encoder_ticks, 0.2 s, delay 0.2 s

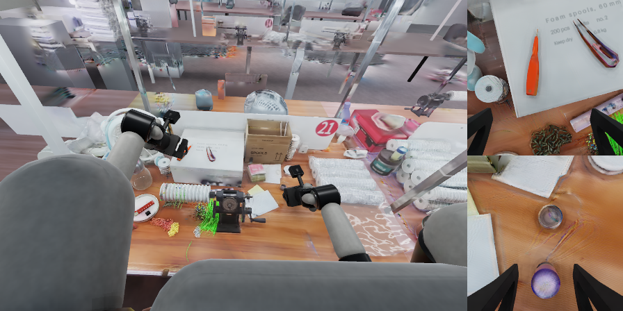R joints 17 18 -4 -118 -4 60 -16, 495 -190 41, 54 15 -83, 26 -96 0, 49. L joints -6 31 2 -119 9 77 -29, 571 261 206, 52 -19 -83, -33 -94 1, 89. Torso joints 701. Base. Camera 69 61 689, 70 -2 -71, 1 -100 4
2243,2248,2001,710,2007,2731,1862,49,1978,2400,2069,699,2152,2927,1722,89,701,0,0,2048

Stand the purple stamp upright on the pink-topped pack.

2243,2243,2001,724,2005,2721,1865,10,1978,2400,2069,699,2152,2927,1722,90,701,0,0,2048
